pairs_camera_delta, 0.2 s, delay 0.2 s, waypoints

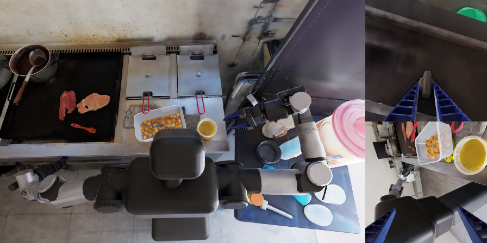R 211 9 867, -87 20 45, 49 38 78, 102. L -728 229 1187, 6 -20 98, -95 29 12, 27. Camera 1279, 0 -35 -94

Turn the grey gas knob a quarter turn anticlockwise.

R: position x=+0 y=+0 z=+0 rotation rx=+0.3 ry=+0.4 rz=+0.1 grip=+1 | L: position x=-1 y=+0 z=+1 rotation rx=+0.0 ry=-0.1 rz=-0.3 grip=+18
